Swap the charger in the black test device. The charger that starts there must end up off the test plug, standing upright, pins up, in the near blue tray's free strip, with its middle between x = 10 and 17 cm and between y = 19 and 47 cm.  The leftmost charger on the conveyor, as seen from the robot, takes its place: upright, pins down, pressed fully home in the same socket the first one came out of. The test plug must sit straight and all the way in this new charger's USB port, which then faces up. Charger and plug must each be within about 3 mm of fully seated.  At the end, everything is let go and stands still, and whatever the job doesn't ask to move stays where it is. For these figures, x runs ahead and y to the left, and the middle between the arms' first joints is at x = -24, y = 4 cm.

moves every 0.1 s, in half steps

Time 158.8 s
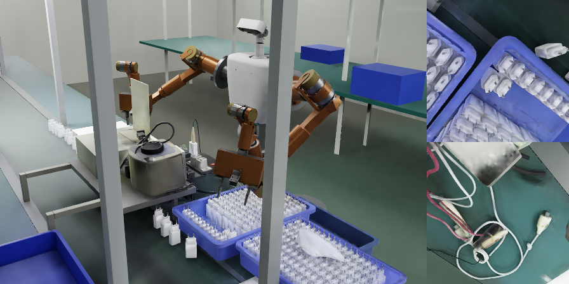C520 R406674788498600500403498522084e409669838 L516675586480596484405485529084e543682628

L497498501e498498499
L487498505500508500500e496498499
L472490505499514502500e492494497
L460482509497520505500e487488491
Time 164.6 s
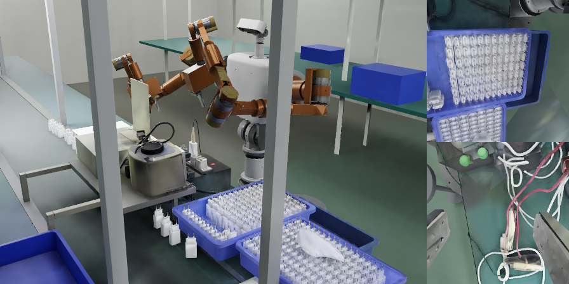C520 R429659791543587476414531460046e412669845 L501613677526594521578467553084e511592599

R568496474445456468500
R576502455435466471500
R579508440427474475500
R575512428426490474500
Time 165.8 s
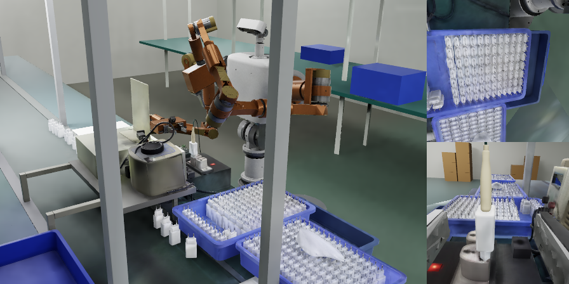C520 R464671752556500417417499444046e500697832 L501613677526594521578467553084e511592599

R514502478
R505496489
R501492496e492500516
R498492499e491500518
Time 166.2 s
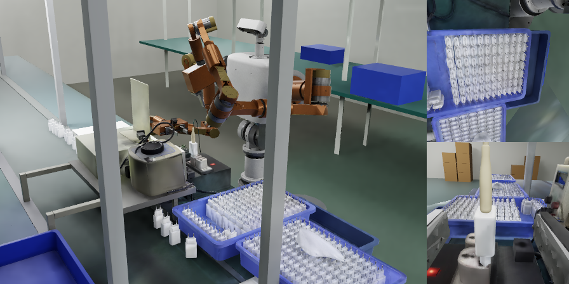C520 R465672750556500417417499444046e500697834 L501613677526594521578467553084e511592599

R498492499
R498492499
R498492499
R498496499
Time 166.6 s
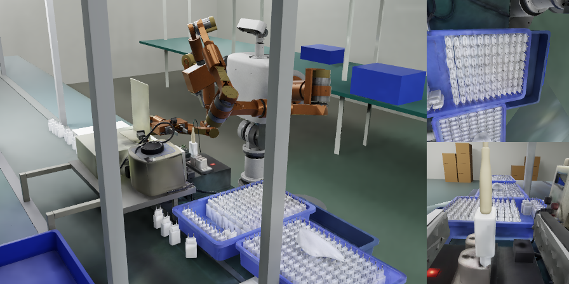C520 R465671750556500417417499444046e500697835 L501613677526594521578467553084e511592599

R500498500
hold
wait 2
R509500487
R521502473
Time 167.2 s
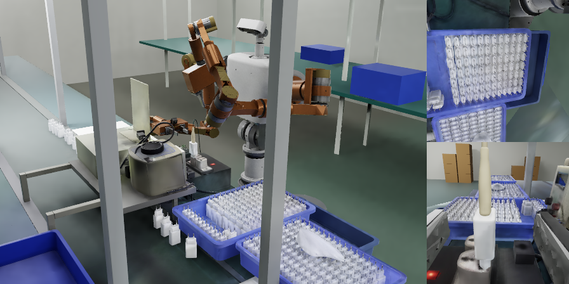C520 R466671749556499417417499444046e501697835 L501613677526594521578467553084e511592599

R537506452e519496511
R548510439e520496516
R548512443
R543510447
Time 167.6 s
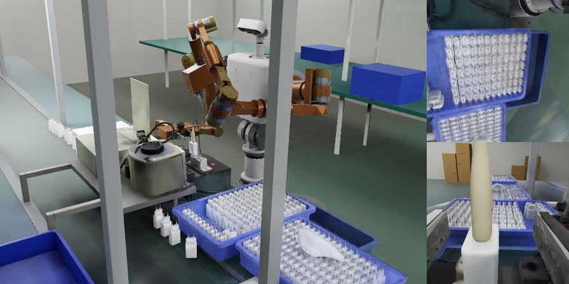C520 R475673737556500417417499444046e505696836 L501613677526594521578467553084e511592599

R527522463e503498521
R515534481e487500544
R506536494
R503528499
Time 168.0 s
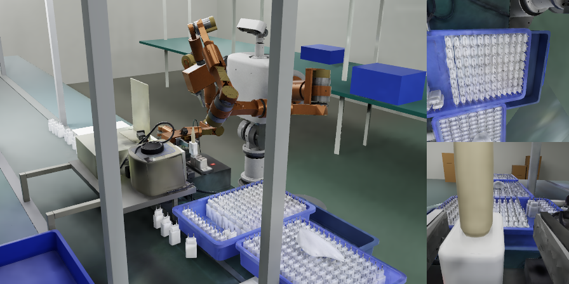C520 R479679732556499417417499444046e505696839 L501613677526594521578467553084e511592599

R500514500e491500520
Re488500518
hold
hold
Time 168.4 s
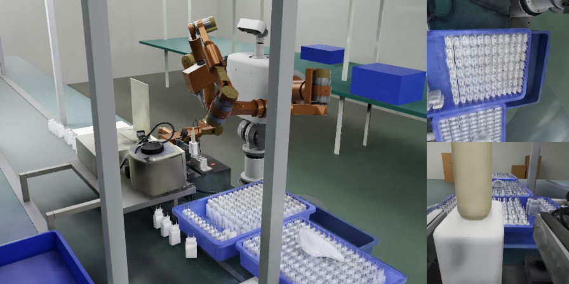C520 R478680732556499417417499444046e504696841 L501613677526594521578467553084e511592599

hold
R505500503500500500490
R510500507500500500490
R507500504501500498477e497498522
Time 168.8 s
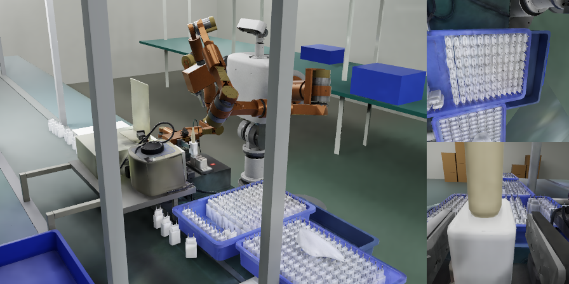C520 R480680733556499417417500444030e505695842 L501613677526594521578467553084e511592599

R502500501500500500478e491500518
R501500503502500501493
R500500500500500500493
R500500500500500500493
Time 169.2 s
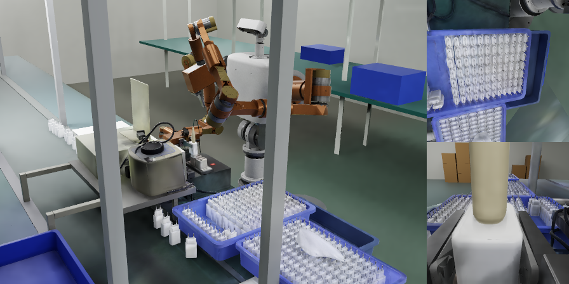C520 R480680733556499417417500444023e504695844 L501613677526594521578467553084e511592599

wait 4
R500488500
R500476500
R500470500
R499464502e476502518
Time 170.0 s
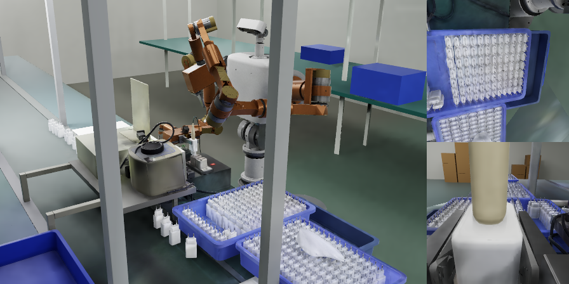C520 R480675733556500417417500444023e503696844 L501613677526594521578467553084e511592599

R500456500e468502519
R500446500
R502446497496500507490
R504450493491500513490
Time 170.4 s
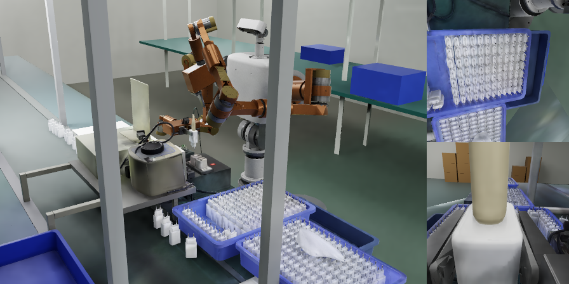C520 R480666733556500417418498444023e498696845 L501613677526594521578467553084e511592599

R508466484480500530490
R512478475471500543490e483504493
R518480469463500555490e480506491
R522478464455500566490
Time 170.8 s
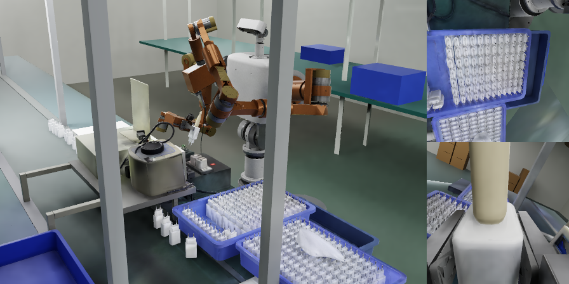C520 R483659727556500417427453450023e494698842 L501613677526594521578467553084e511592599

R521476461454500568490
R522476460455500566490
R521478461457500565490
R522478464457500565504e465506484
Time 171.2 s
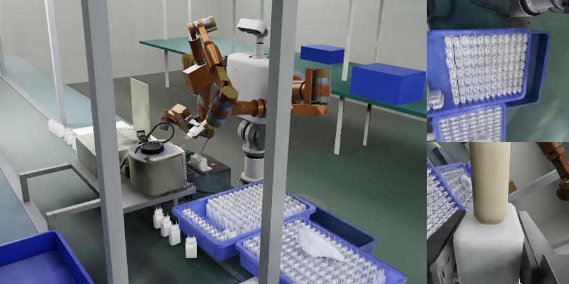C520 R487655720556501417459413472023e491699836 L501613677526594521578467553084e511592599

R518480469463500555500e461506490
R516484472469498546490
R513486477474498538490
R511488481480500530504
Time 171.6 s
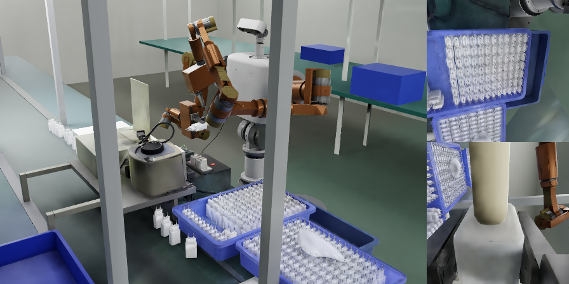C520 R491651713556500417497400498023e484700833 L501613677526594521578467553084e511592599

R513486477477500535500
R515482474472500542490e451502491
R517478471470500545490e433500491
R518480469469500546504
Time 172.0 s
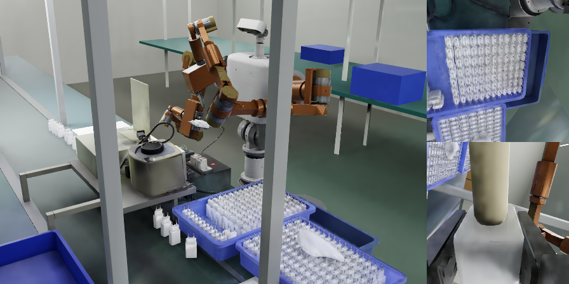C520 R494648707556500417529406519023e471699830 L501613677526594521578467553084e510592599

R520480467469500546500
R520478467469500546490e248448509
R516482470469500549490e254422482 L494498513500502500463
R513482470468500551504 L485496526500502500463
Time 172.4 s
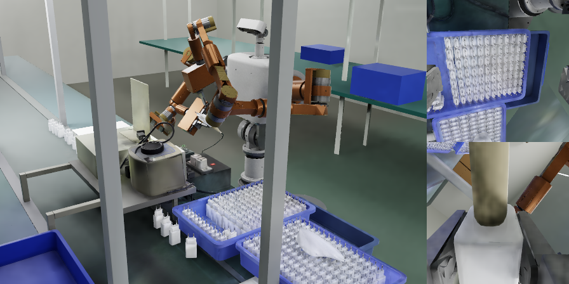C520 R498644701555500417556425537022e437691828 L500613678527594521578466553064e510591600

R513482473472498546500 L479494534500500500483
R513482473473500540490e405436444 L479494539500500500495
R511484476478500533490e429446452 L482500538
R509486482481500528504 L483506537
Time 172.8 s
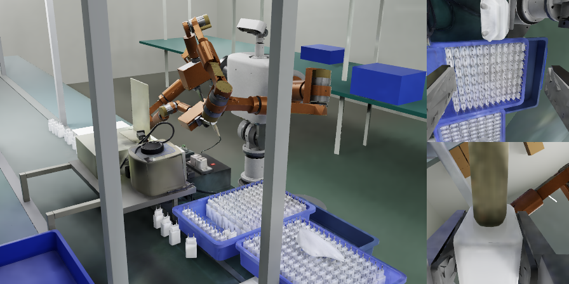C520 R501640694556501417575457550023e416678816 L495613686527594521578466553048e506589608

R508490488487500520500 L488512528
R506494492492500512490e462464477 L494516520
R502496497497500505490e468470486 L498510511
R500498500498500503504
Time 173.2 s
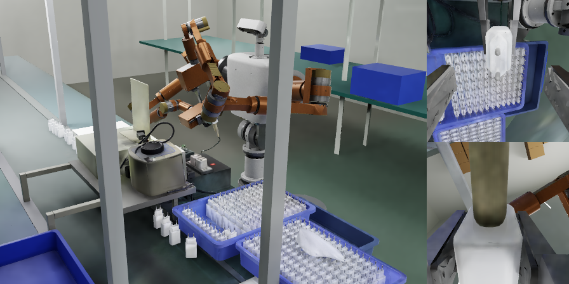C520 R502638693556501417578465552023e411673812 L494615690527594521578466552048e505590611

hold
R500500500500500500490
hold
R500500500500500500504 L503512502
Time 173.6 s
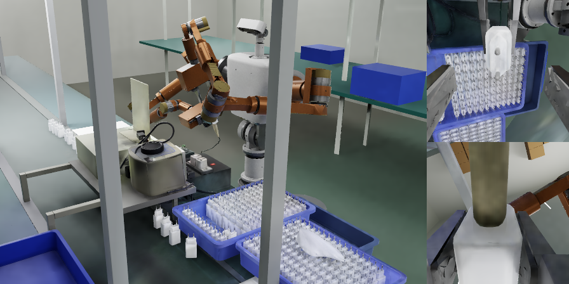C520 R502639693556501417578466552022e411673812 L494615690527594521578466552048e505591611

L507526504
L511544509
L515558513
L515554513
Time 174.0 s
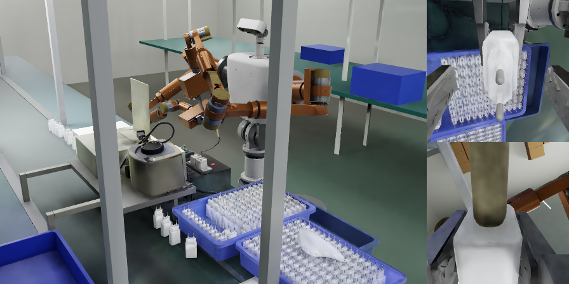C520 R502639693556501417578466552022e411673812 L496625692527594521578466552048e505597610

L512546511
L510534507
L507524504
L503512502500500500468
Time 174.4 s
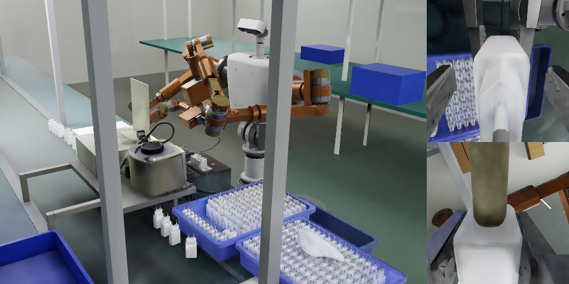C520 R502639693556501417578466552022e411673812 L498631694527594521578466552038e505602610

L502502501500500500468
L500500500500500500488
R500500500500500500490 L500500500500500500493
L500500500500500500493
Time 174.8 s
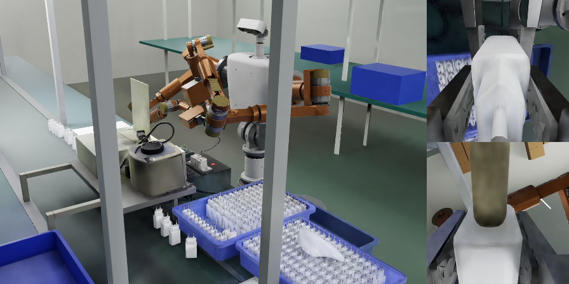C520 R502639693556501417578466552023e411673812 L498632694527594521578466552023e505602610

L500500500500500500493
hold
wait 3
R500500500500500500514
R500500500500500500514
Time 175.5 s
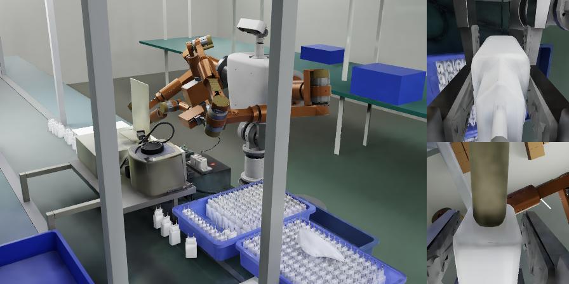C520 R502639693556501417578466552034e411673812 L498632694527594521578466552023e505602610

hold
hold
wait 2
R503514507
R504530515
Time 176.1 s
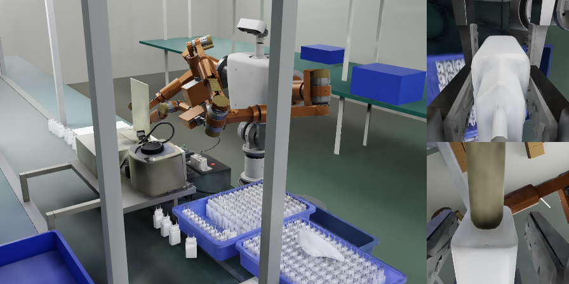C520 R502639693556500417578466552036e411673812 L498632694527594521578466552023e505602610

R503532514e473480518
R502526511e467472509
R500512507499498502472
R499504502500500500472
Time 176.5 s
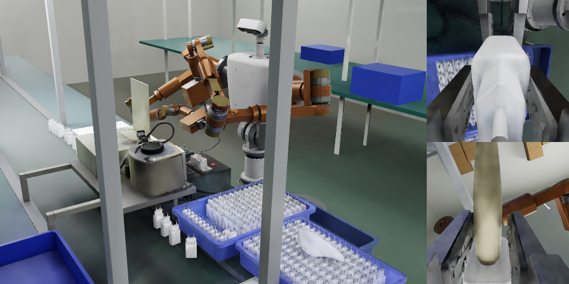C520 R503645696556501417578466552015e407670815 L498632694526594521578466552023e505602610

R500500500500500500491e506506502
hold
hold
hold
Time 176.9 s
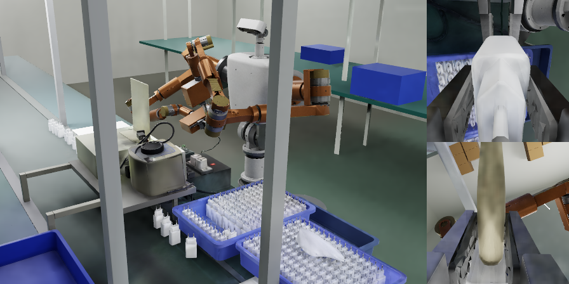C520 R503645696556501417578466552013e407670816 L498632694527594521578466552023e505602610

R500500500500500500504
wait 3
L497488498
L492476494
L492468490
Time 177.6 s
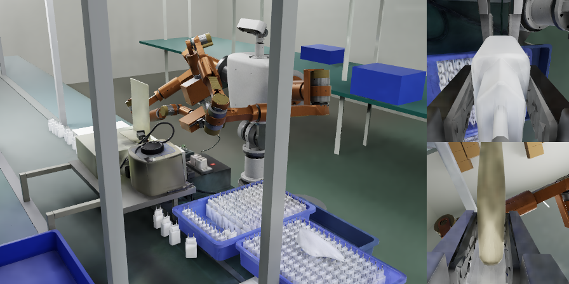C520 R503643696556499417578466553013e407670816 L498630694527594521578466552023e505601610

L493466486499498502490
L504480469496486502490
L515496457494476501490
L528508430490462501490
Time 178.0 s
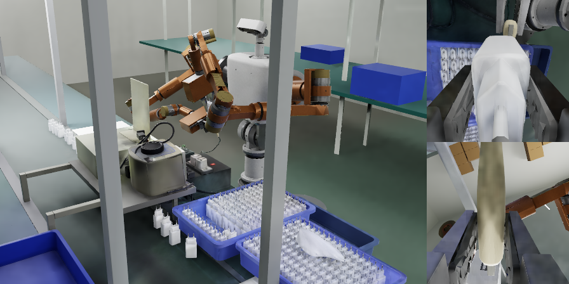C520 R503645696556501417578466552013e408670816 L498625687524595521573468561023e507597604

L536518406487450501490
L538532393486442503490
L537542388484434502490
L525564394484434502490
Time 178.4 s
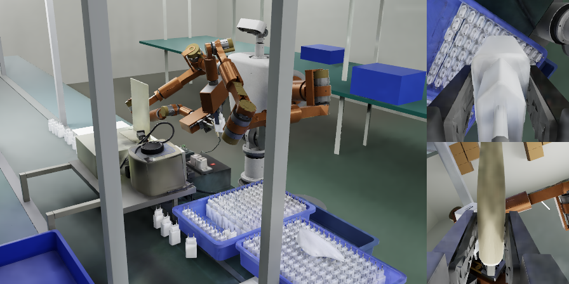C520 R503645696556501417578466552013e408670816 L506631665514597519539477589023e523599583

L513582402484436502490
L502596415484440502490
L494604426486444503490
L492608430487444501490
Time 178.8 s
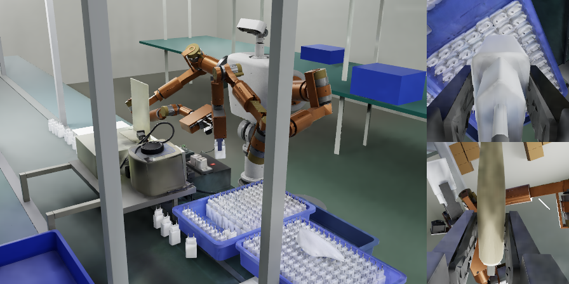C520 R503645696556501417578466552013e408670816 L506654645503599511489490599023e542609568

L492608430486444500490e560570475
L493610435487450501490e554574484
L496612442490454501490
L498610456491464499490
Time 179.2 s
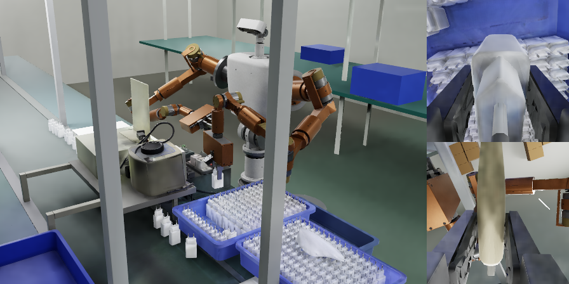C520 R503645696556501417578466552013e408670816 L505678631500600502454498589023e554623565

L498610467493474500490
L500608483497484501490
L503606492498492499490e532572514
L503600495e528570519
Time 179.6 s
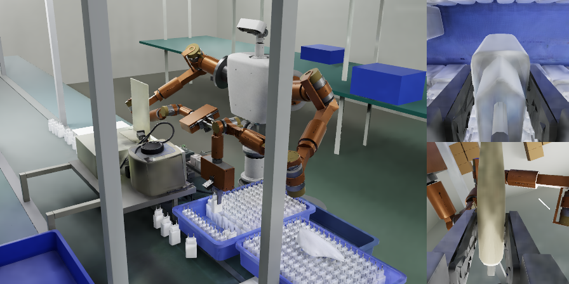C520 R503645696556501417578466552013e408670816 L504700628499600499444500583023e560636566

L504596501
L503578502
L503564502
L502546501
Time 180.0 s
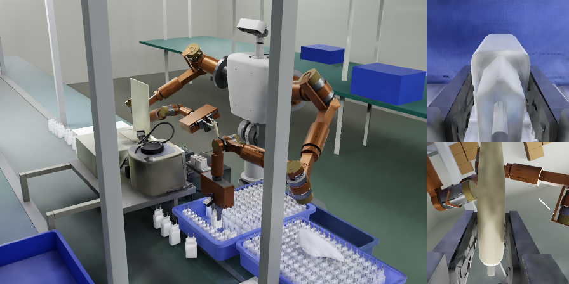C520 R503645696556501417578466552013e408670816 L504716628500600499444500583023e564644569

L502530501
L502514501e510518507
Le507514504
hold
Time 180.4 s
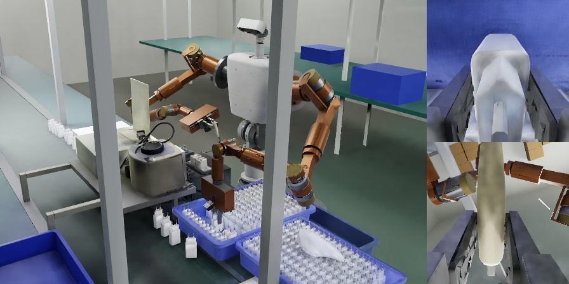C520 R503645696556501417578466552013e408670816 L504719628500600500444500583023e565646570

hold
L500502500
L500504500
L500504500
L500504500
L500504500
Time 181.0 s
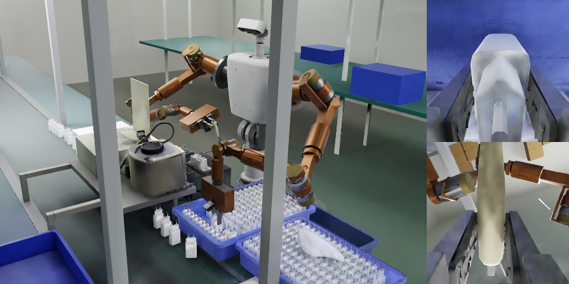C520 R503645696556501417578466552013e408670816 L504720628500600499444500583023e565647570

L500506500
L500506500e507516507
L500506500e509518508
L501506503
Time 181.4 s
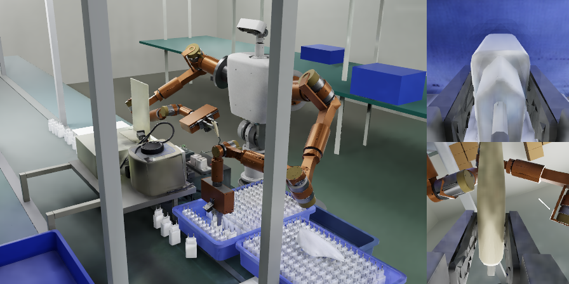C520 R503645696556501417578466552013e408670816 L504721628499600500444500583023e566649571

L500504500
L500504500
L500506500
L500506500
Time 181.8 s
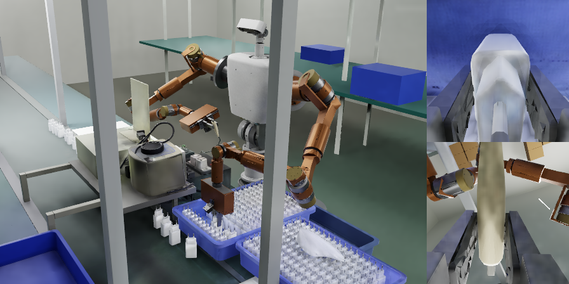C520 R503645696556501417578466552013e408670816 L504722628500600499444500583023e566650571

L502506501
L502504501e508514506
L500504500e507514507
L500506500
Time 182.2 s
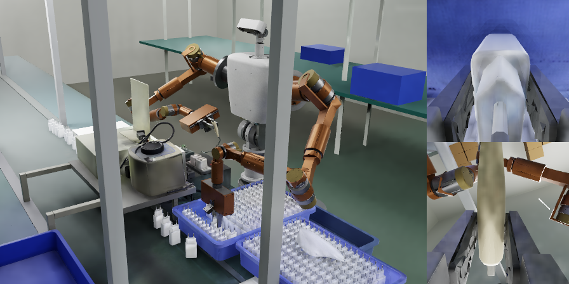C520 R503645696556501417578466552013e408670816 L504723628500600500444500583023e567651572

L500506500
L500506500
L500500500
L500500500
hold
L500500500
L502498501
L502496501
hold
L500500500500500500524
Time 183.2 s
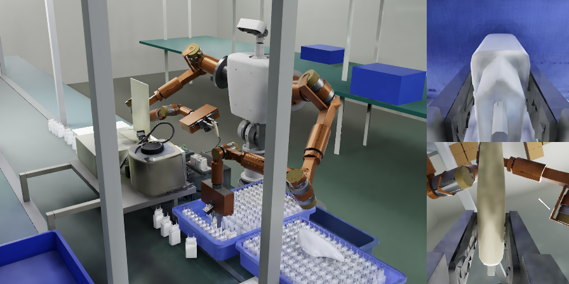C520 R503645696556501417578466552013e408670816 L504723628499600500444500583030e567652572

L501500498500500500524
L500500500500500500509
hold
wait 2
L500484500
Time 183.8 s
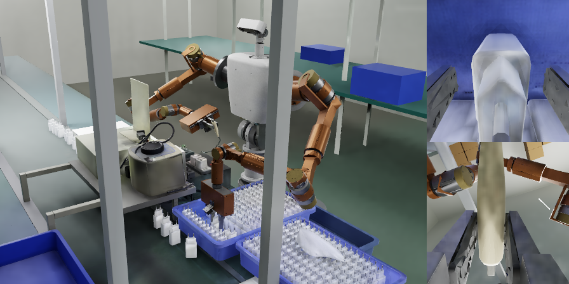C520 R503645696556501417578466552013e408670816 L504722628500600499444500583046e567651572

L500470500
L498444499
L500424500
L494426494
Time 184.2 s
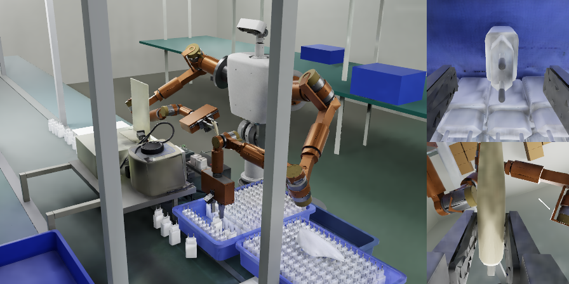C520 R503645696556501417578466552013e408670816 L504710628500600500444500583046e565647570

L491434489498502503500e490484493
L478456468497504508500e503490492
L466478453495506511500
L455492431491508513500
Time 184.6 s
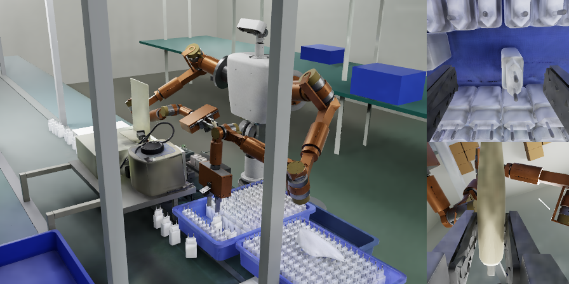C520 R503645696556501417578466552013e408670816 L499702620494600496448500585046e566643568

L444502414491510518500
L446504418491508518500
L454504426491508513500
L462504441495506511500
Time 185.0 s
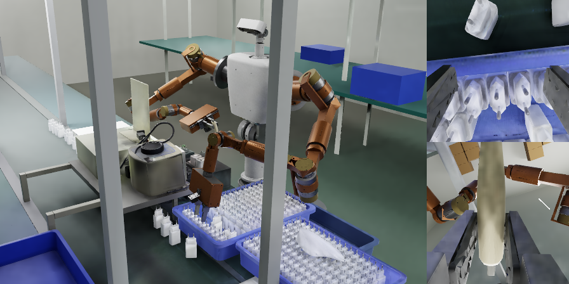C520 R503645696556501417578466552013e408670816 L488702603481598491454500589046e571640564

L470504451495504511500e519504496
L478502464496504507500e513506499
L486502478498502503500
L492502490
